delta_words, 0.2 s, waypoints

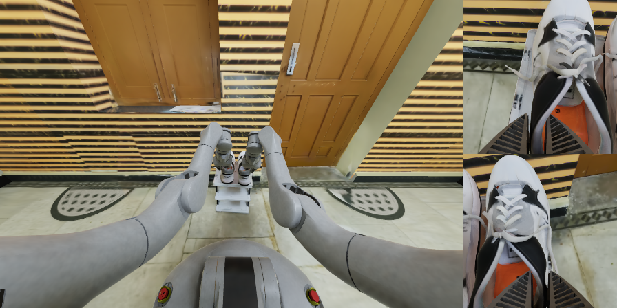R 122 554 661, 6 87 49, 98 3 -17, 19. L -57 554 670, -8 88 46, 100 4 9, 21. Base. Camera 984, 0 54 84, 100 0 0

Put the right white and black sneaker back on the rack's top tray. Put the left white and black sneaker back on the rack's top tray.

R close 19 L close 21 B507506500
